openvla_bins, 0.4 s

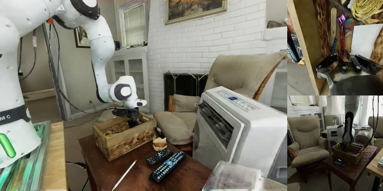R -39 232 813, 17 98 10, -55 1 84, 25. Camera 452, -7 -97 -25

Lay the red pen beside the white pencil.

128 128 128 128 128 128 0
